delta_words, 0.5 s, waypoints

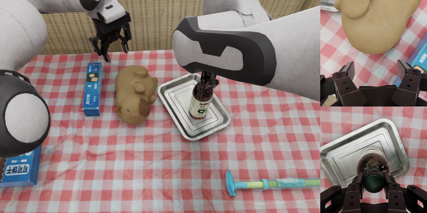R 133 583 439, 1 100 0, 4 0 -100, 27. L -147 639 597, 14 97 -18, -78 -1 -62, 62. Camera 775, 0 85 52, 100 0 0

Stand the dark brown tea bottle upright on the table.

R up 32 near 1 tipaway 0 close 27 L right 0 tipaway 0 close 1
